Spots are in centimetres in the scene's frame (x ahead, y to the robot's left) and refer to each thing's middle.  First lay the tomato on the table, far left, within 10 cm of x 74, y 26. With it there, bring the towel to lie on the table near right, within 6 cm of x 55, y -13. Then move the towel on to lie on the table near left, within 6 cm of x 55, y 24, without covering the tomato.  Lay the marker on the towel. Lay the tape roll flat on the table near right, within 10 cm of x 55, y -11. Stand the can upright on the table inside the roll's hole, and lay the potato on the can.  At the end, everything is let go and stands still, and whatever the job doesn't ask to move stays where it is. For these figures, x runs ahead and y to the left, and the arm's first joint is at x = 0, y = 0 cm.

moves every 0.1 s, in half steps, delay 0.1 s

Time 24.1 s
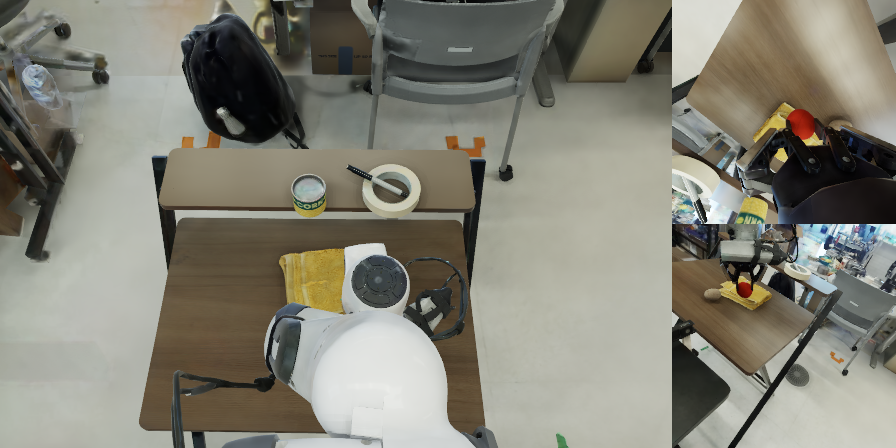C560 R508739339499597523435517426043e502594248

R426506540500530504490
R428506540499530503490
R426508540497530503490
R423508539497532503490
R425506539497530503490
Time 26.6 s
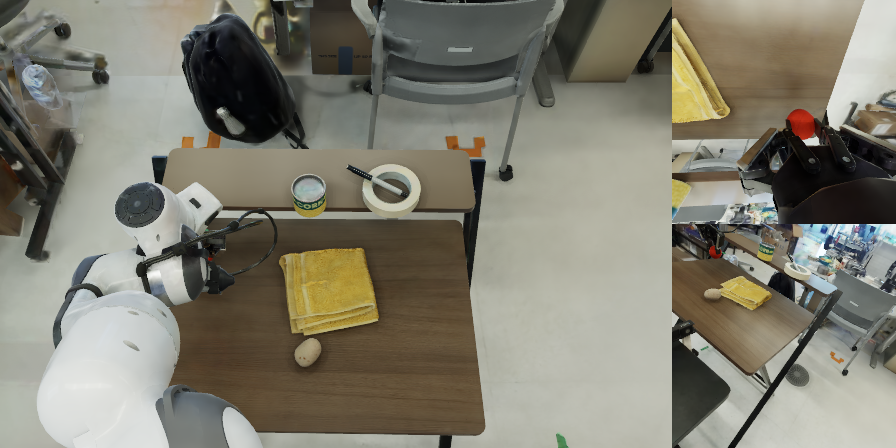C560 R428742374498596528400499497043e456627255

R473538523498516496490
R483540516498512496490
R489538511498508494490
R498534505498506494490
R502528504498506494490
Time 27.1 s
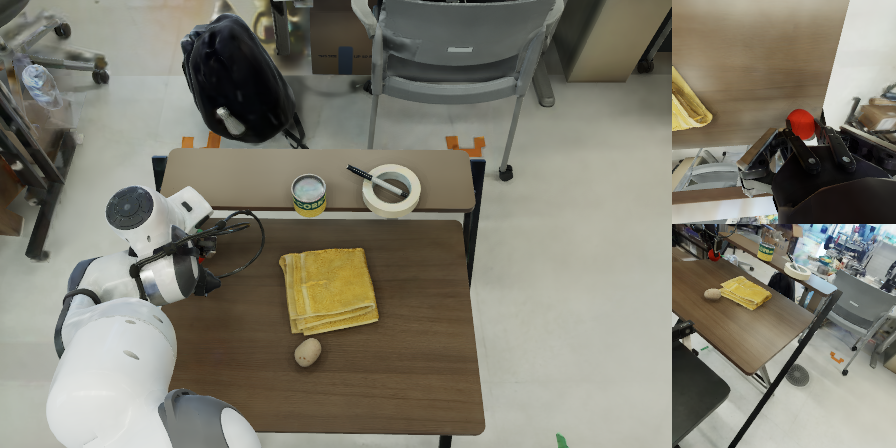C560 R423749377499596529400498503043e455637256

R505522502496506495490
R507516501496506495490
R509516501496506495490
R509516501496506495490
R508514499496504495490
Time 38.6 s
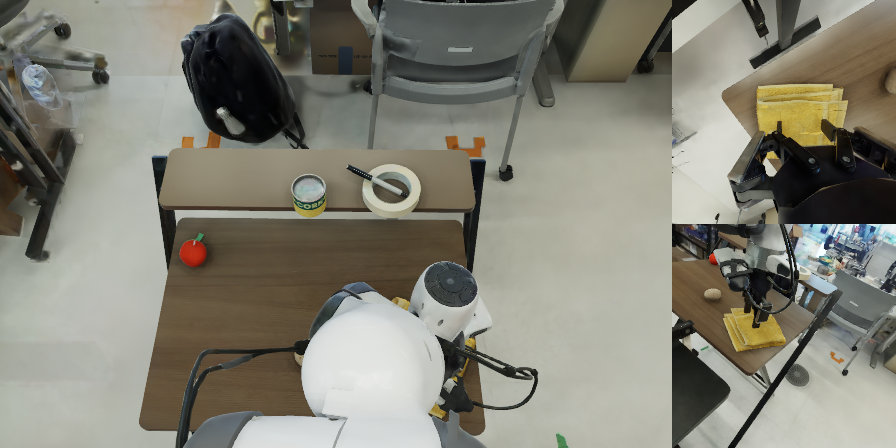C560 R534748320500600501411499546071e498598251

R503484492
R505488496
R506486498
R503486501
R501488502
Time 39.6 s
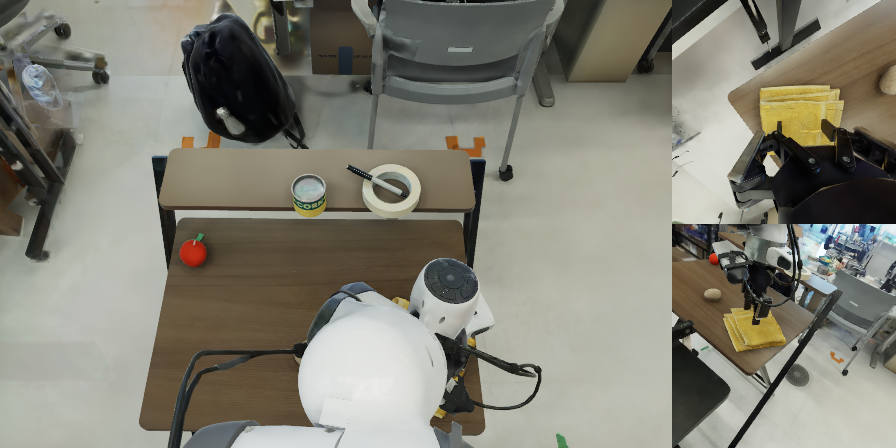C560 R534745319500600500412501547071e497595250

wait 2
R504516515
R507528527
R510546539
R513560546
R511572541
R508578534
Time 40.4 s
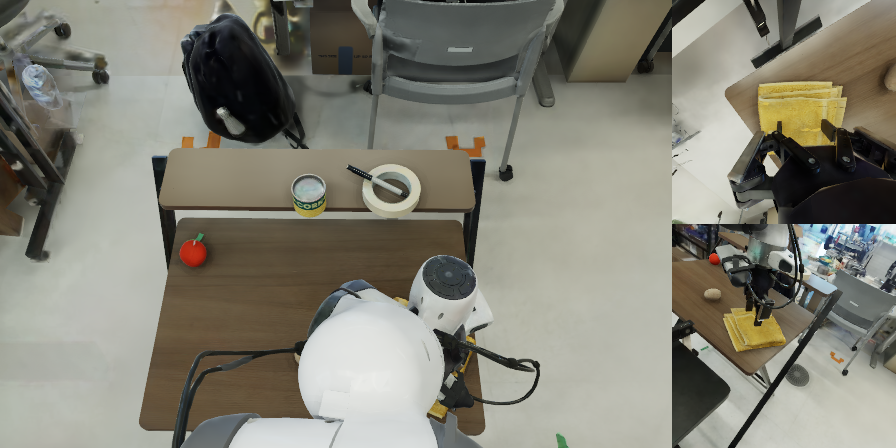C560 R535748321501600499411501546071e497598252

R505568526
R503556523
R503540523
R503528523505502502500
R483522546505502502500
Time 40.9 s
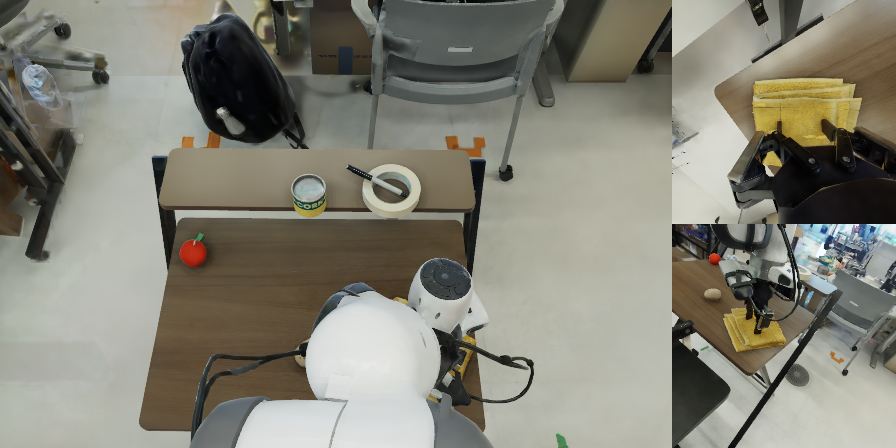C560 R536756322501600497411503546071e498604256

R464520568505502502500
R458520570505502502500
R448522577
R444524578
R443526581
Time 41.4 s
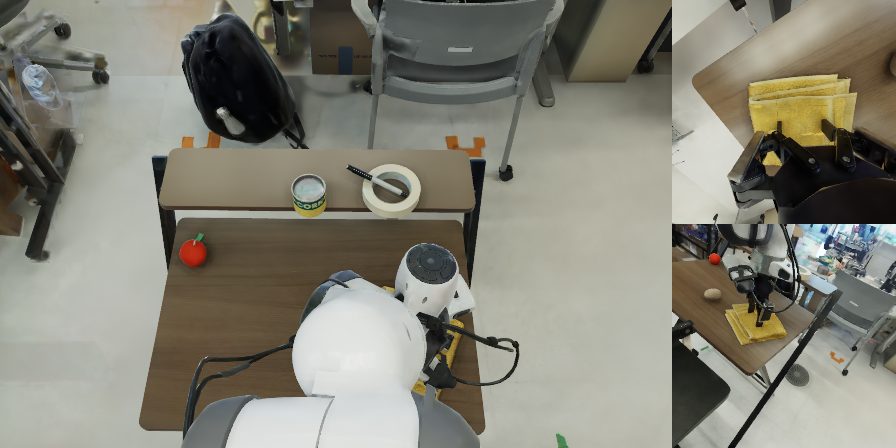C560 R530755331501600500411501546071e496607257

R440526584
R439526587
R440528584
R440528582
R437528581
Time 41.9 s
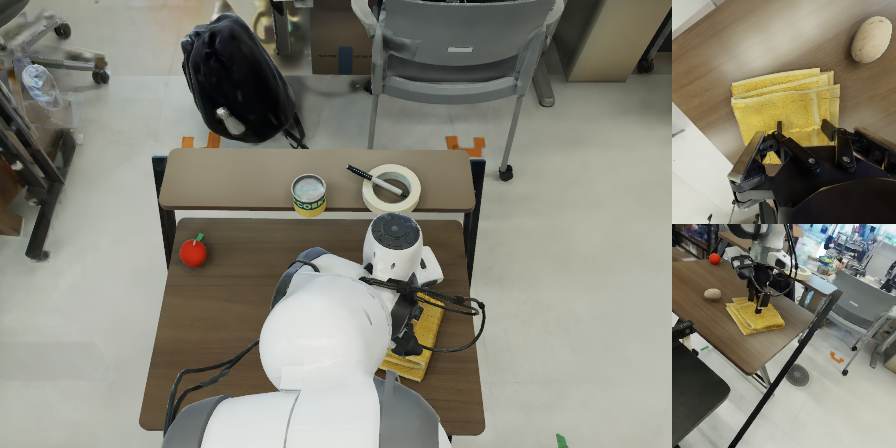C560 R517755344500600500411500546071e491613260

R438528579
R435528578
R432530575
R432530570
R426530566
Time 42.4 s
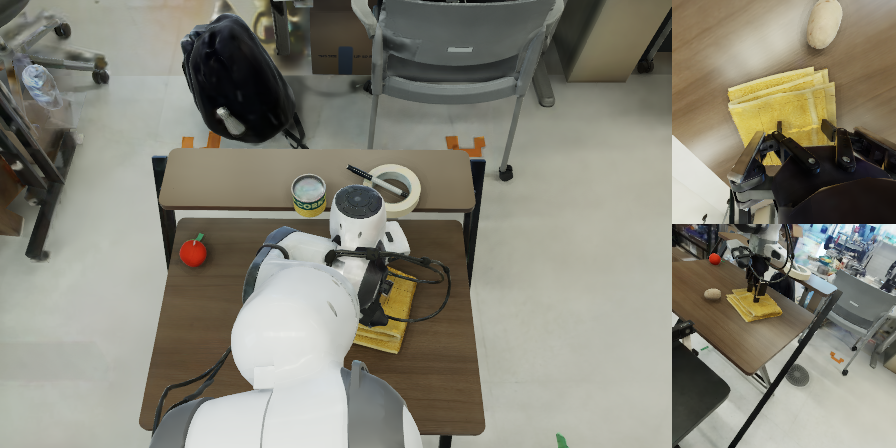C560 R504755357500600500412500547071e486620262

R422530562
R422530557
R417530551
R415530545
R412530533
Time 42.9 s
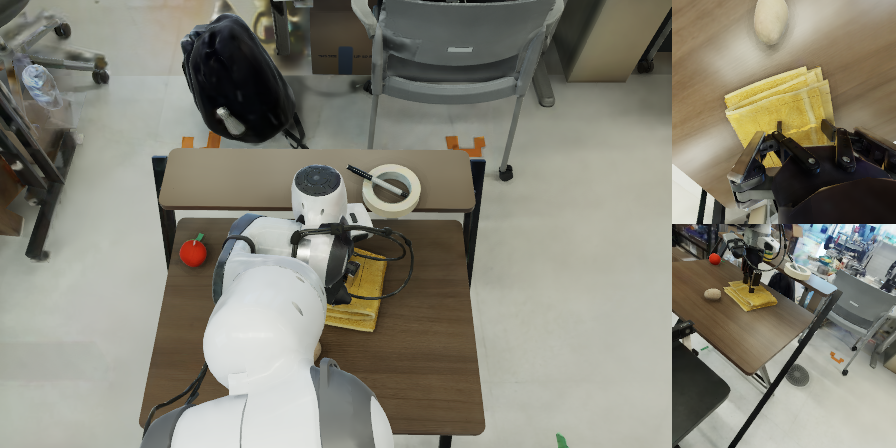C560 R489755366500600500412500547071e481627264

R407530522
R407530505
R407530492
R411530475
R414528463
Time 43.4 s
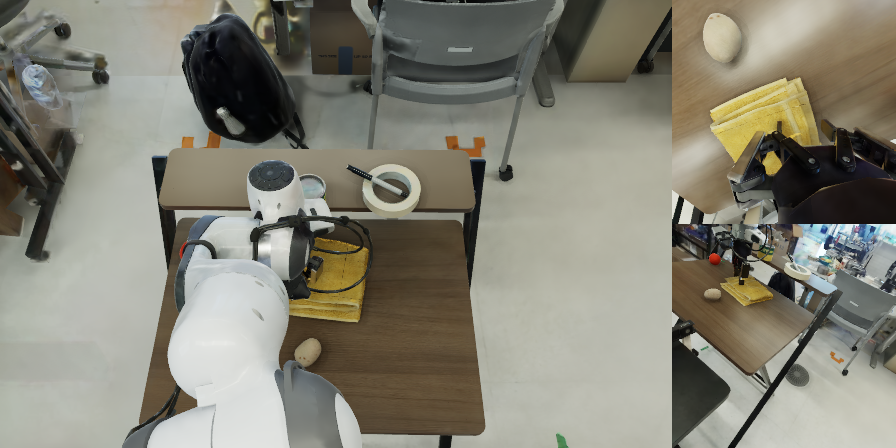C560 R472755368501600500412500547071e475631263

R421526447
R426522434
R433516429
R439512418
R441510408
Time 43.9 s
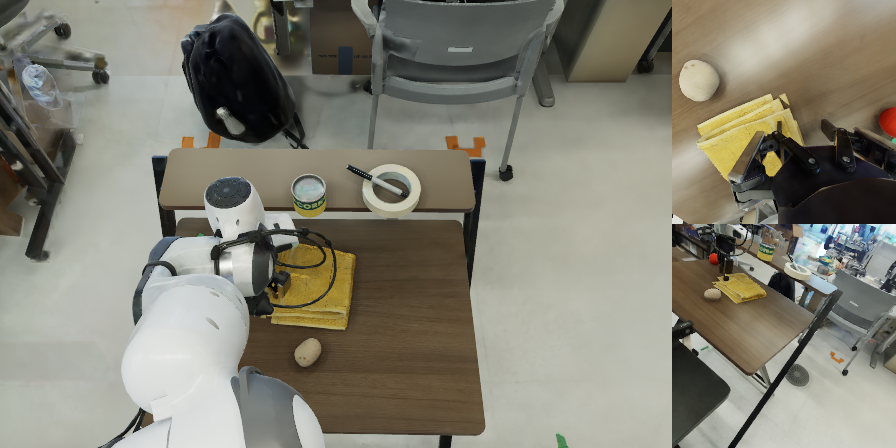C560 R458757360502600499411502546071e467629260

R446510404
R450508398
R451506395
R454506393501502506500
R456504393501504506500
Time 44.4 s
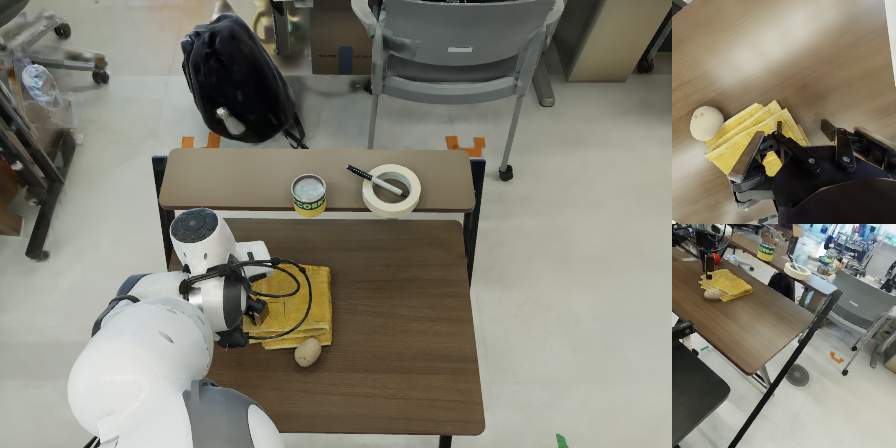C560 R448758346503600499411503546071e461620255

R459504389501504506500
R461504393502504506500
R465504404502504506500
R471502417503504507500
R480502443503504507500
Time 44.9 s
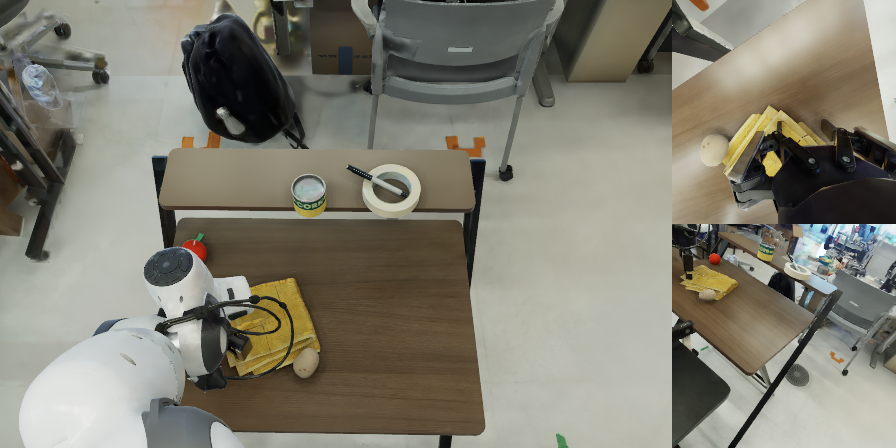C560 R442758329503600499411504545071e457611249

R488502466503504507500
R492470482502504506500
R492438491502504506500
R491424495502504506500
R494422492
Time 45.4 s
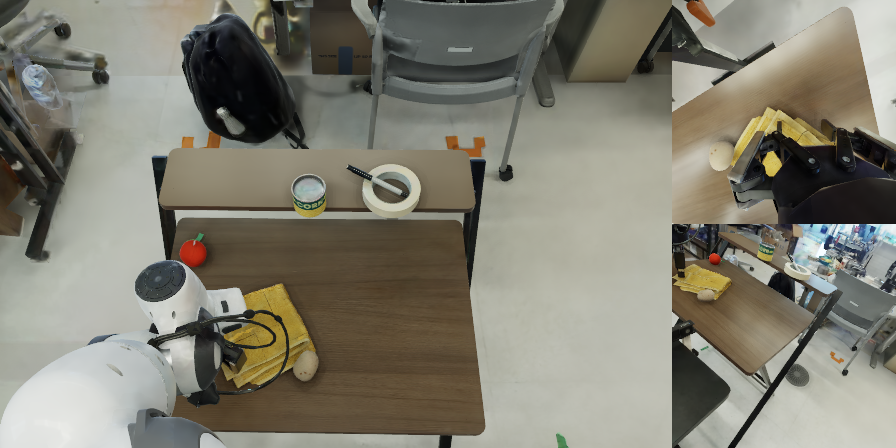C560 R440754325502600500411502546071e457606245

R498446486
R502472484
R502494484
R503504488
R502506490
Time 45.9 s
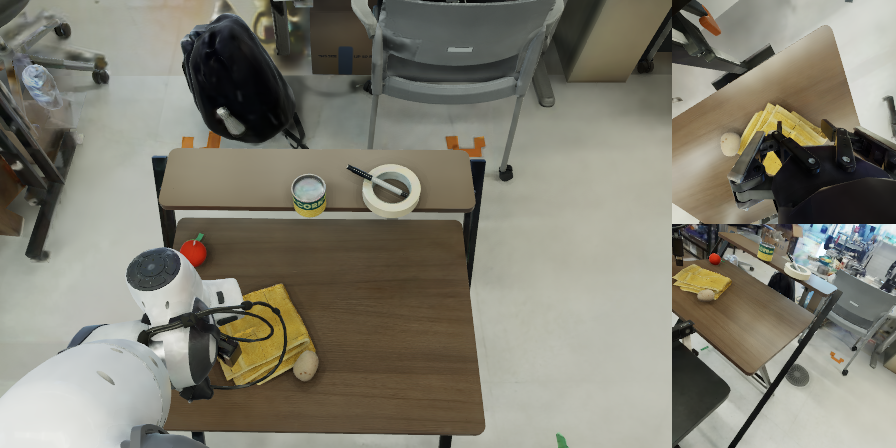C560 R440745325500600500412500547071e458600242

R500504496
hold
hold
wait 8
R521508519
R544516538
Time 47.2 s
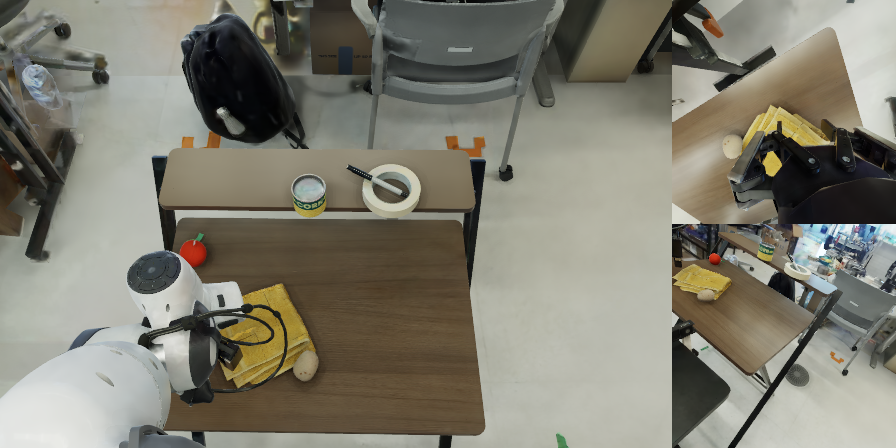C560 R440746323501600500412501547071e459600242

R548518540
R561528550
R567534556
R565538555499494503500
R560542553497494503500
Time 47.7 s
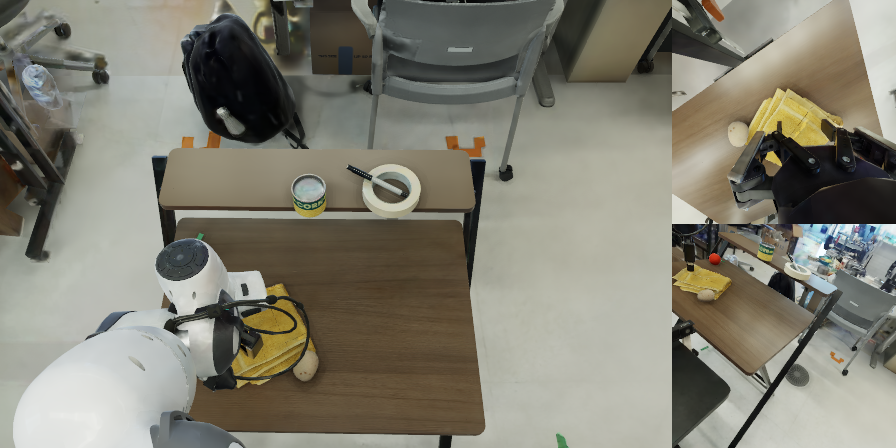C560 R450747330501600501413501549071e462602245

R552546550497494503500
R528556536497494503500
R509564522497494503500
R496560511497494503500
R488554507498494505500
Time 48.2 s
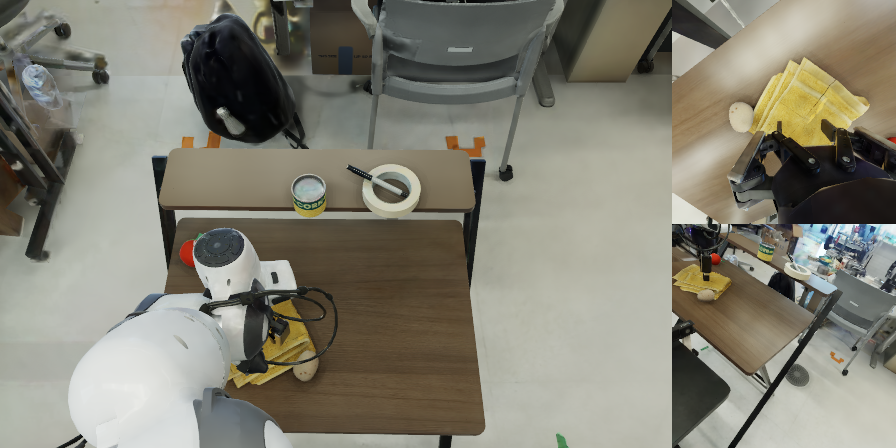C560 R460753336502600501413502549071e465607251

R489540509498494505500
R491528510501496506500
R478520501501496506500
R464520487501496506500
R445520467501496506500
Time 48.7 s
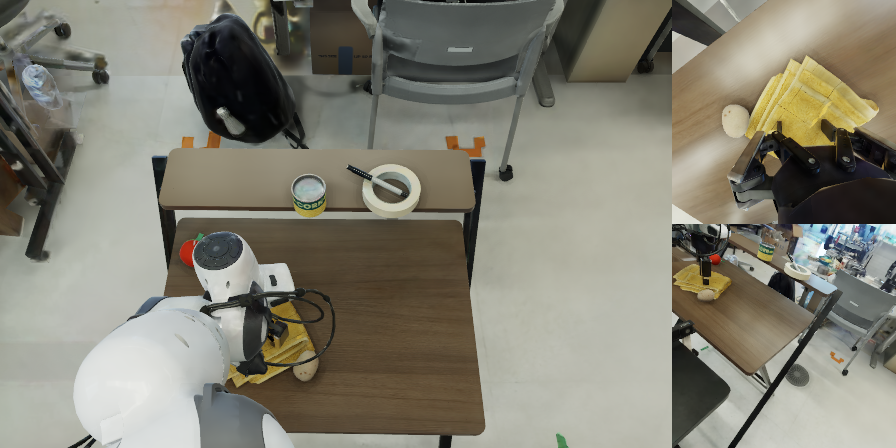C560 R459756337503600500412502548071e464610252

R430520447
R429518437
R433516431
R441514428
R457512440
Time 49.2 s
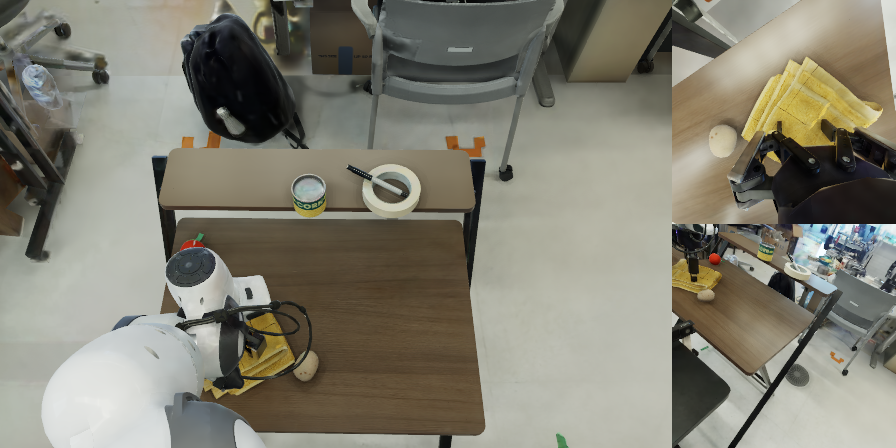C560 R448757331502600501411501546071e460610250

R471512452
R486512467
R494510476
R497478482
R497444482
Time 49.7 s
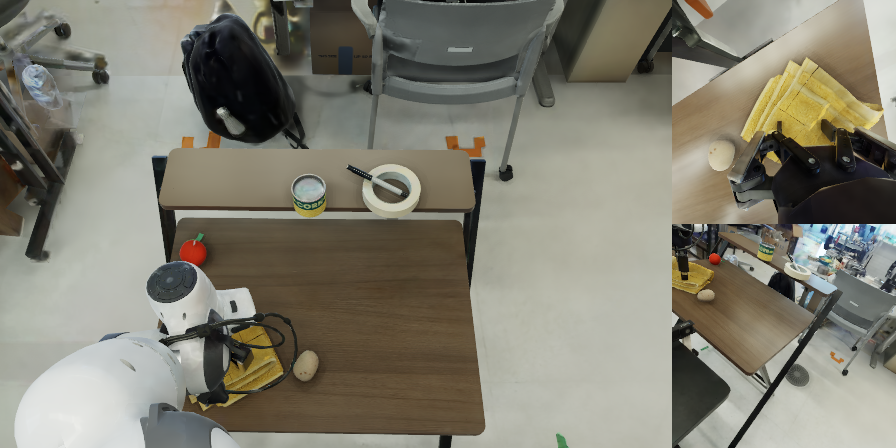C560 R443757326502600501411501546071e458607247

R497430482
R498422481
R504442479
R508466477
R510488478
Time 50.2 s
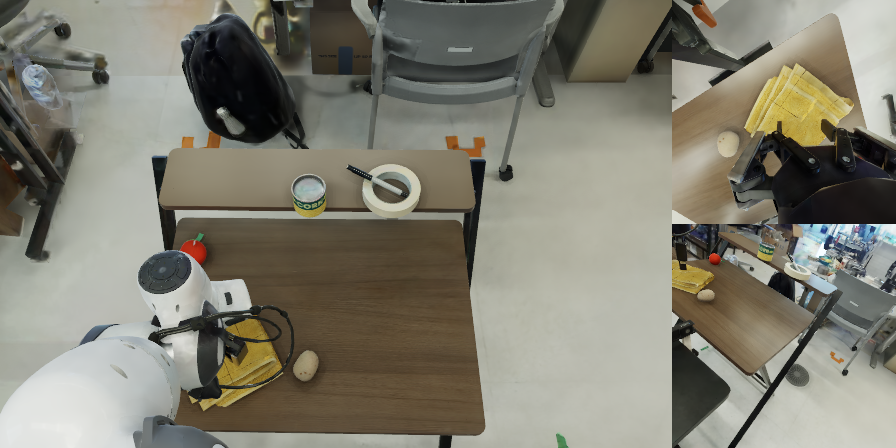C560 R442747326499600502412498547071e459601244

R509500481
R508502483
R506500489
R501496493
R501494497
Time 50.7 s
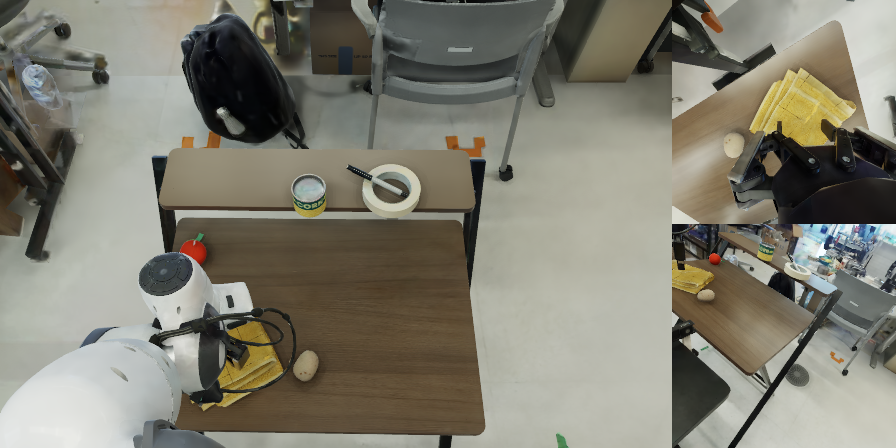C560 R443747324500600500412500547071e460600243

R500494500
hold
hold
hold
hold
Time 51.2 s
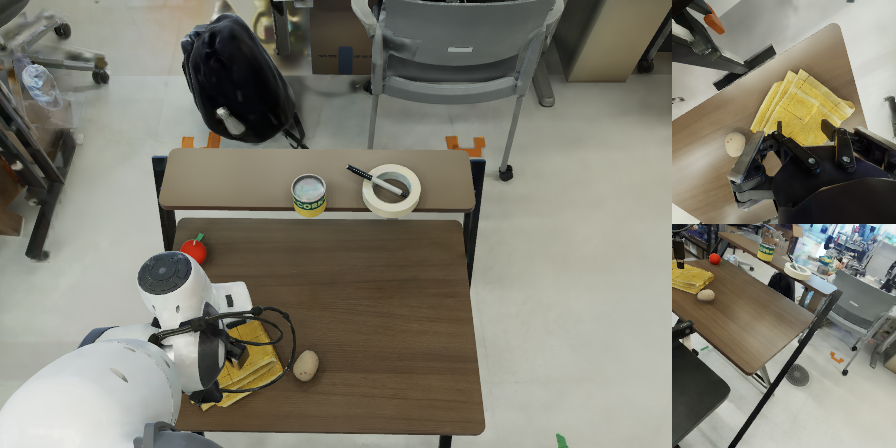C560 R443746324500600500412500547071e460599242

hold
R518490523501488497500
R536476543504474494500
R541472550506470493500
R546464561506464493495
R548462566506460493495
R550460572506456493494
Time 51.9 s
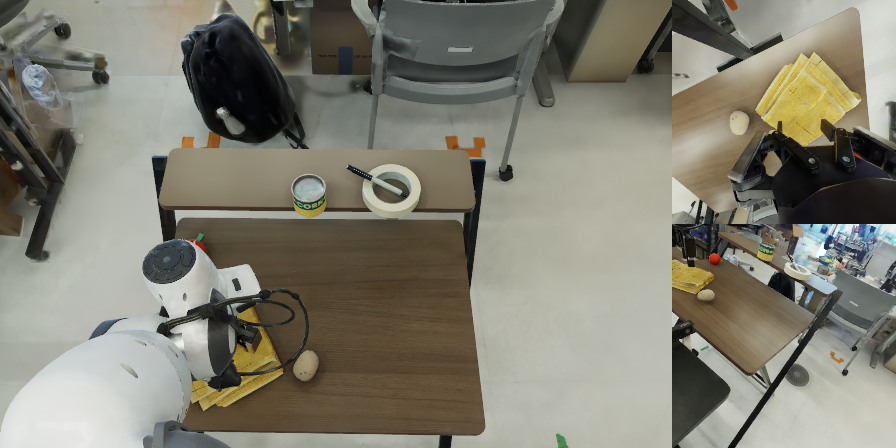C560 R450742330505600504406503535068e462598243

R552460576506454493500
R552462576506454493495
R552462576506454493500
R552462576506454493495
R551462574506452493500
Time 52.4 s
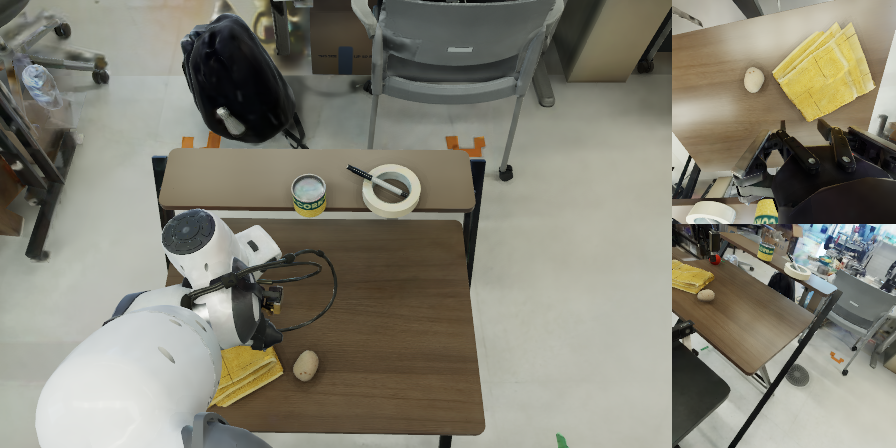C560 R461734342509599510401508511060e467597244

R549462575506452493500
R548462575506452493500
R546462576506452493500
R544464577506452493500
R543464575506452493494
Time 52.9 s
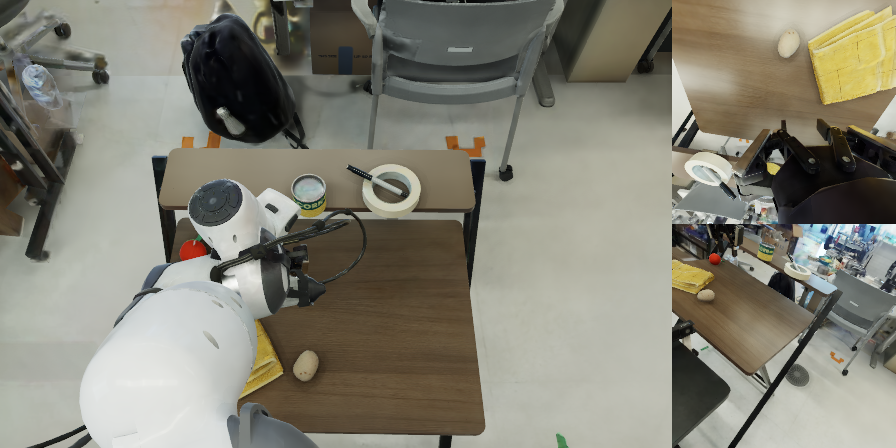C560 R472726355512598517402515486058e473597247

R541466576508452492494
R542466578508452494492
R541466580508452494500
R542466582508450494495
R543466584510450493500
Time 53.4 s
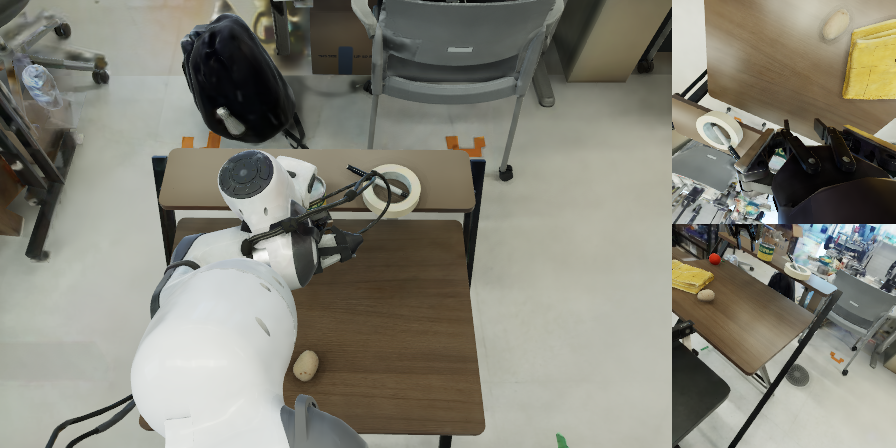C560 R483718366513596524410522461049e480597249

R543470586510450493500
R543472586510452493500
R544474588510452493500
R543476590510452493500
R544480592510452493493
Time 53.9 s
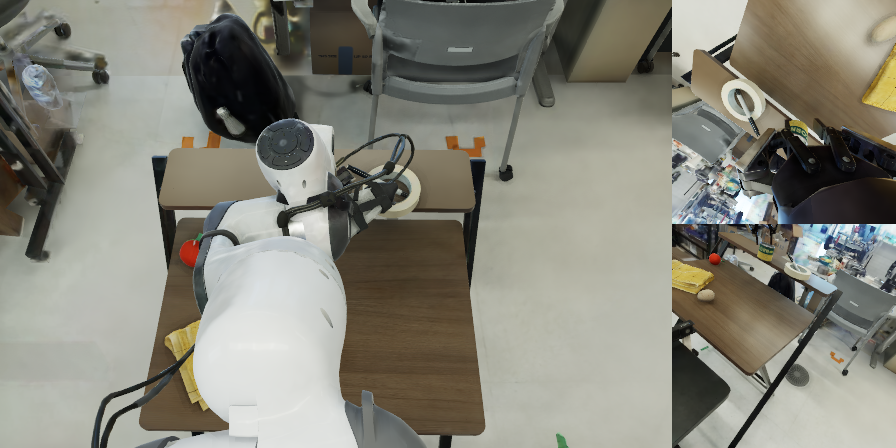C560 R493709378511594531425528440047e488598251

R543482590510454493493
R529494572508464494495
R526498565507468495500
R519500559506470498500
R515500556506472498500
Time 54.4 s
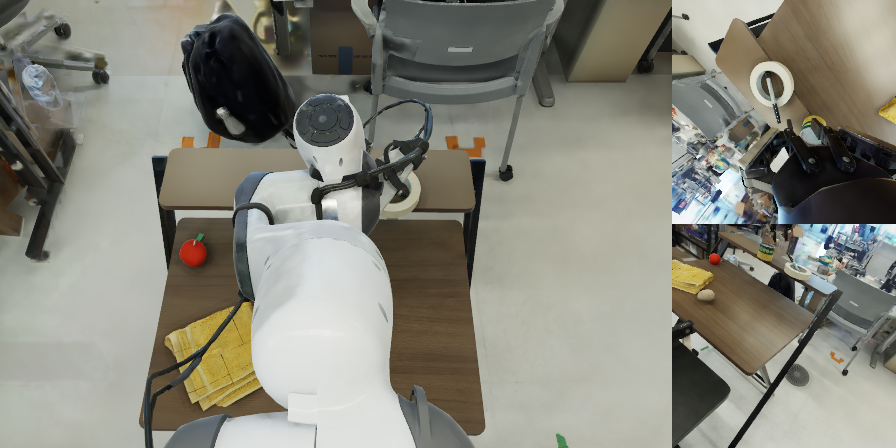C560 R502703388508592538441535427040e495601254

R518500553504474498500
R512506543504482498500
R510508539503484501500
R506510534503484501500
R506510534503484501500
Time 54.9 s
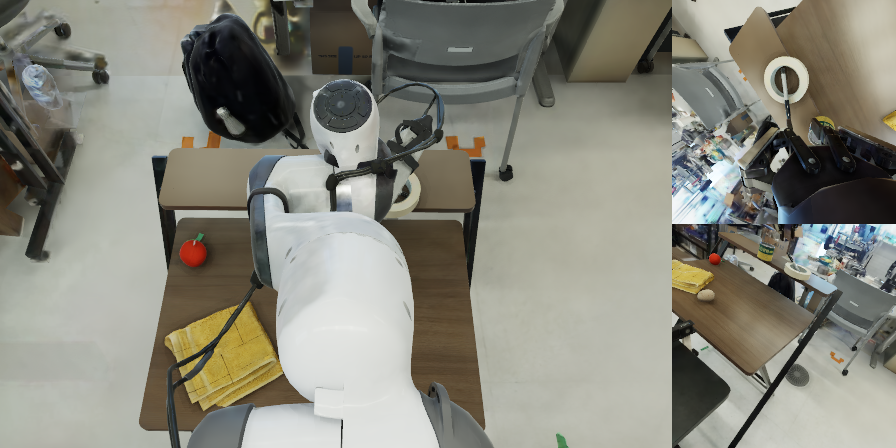C560 R505700393506591540450537422040e498604256

R508508534503486501500
R508508534503486501500
R508508534503486501500
R506512530503488503500
R504514524503490503500
